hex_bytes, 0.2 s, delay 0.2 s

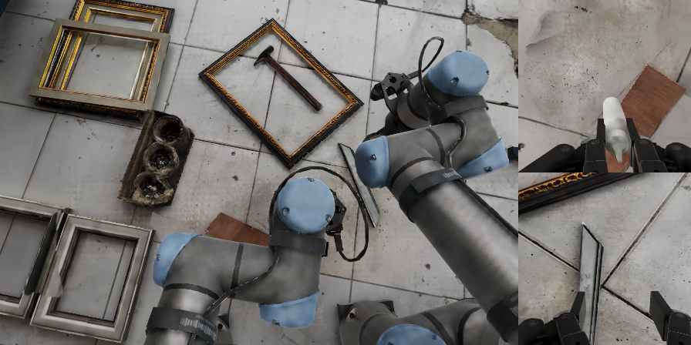R 332 708 269, 0 100 0, 91 0 42, 58. L 79 706 66, 0 100 0, 13 0 -99, 19. Camera 830, 4 97 26, 100 -4 0

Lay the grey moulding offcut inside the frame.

7C17BF8B67FF80882D565759838962800800800CC1
